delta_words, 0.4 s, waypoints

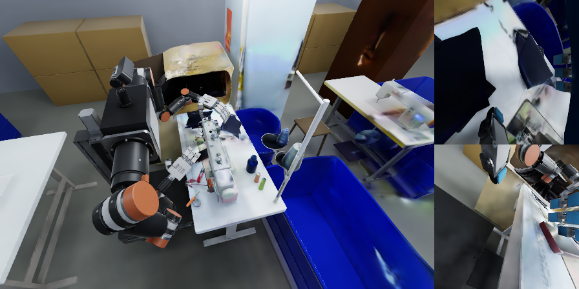R -272 1010 770, -32 72 61, -92 -9 -38, 127, tips -101 -40 148, -151 -184 137, -120 -199 136, -106 -239 122. L -51 945 1132, 2 100 5, 100 -3 3, 142, tips -104 36 147, -156 203 128, -125 218 128, -93 232 128. Camera 1038, 0 74 67, 100 0 0

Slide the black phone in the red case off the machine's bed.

R left 12 up 13 near 6 tipaway 0 open 12t500503501i491488493m491487494r502503502 L right 1 down 1 tipaway 0 open 1t500499500i500500500m500500500r500500500
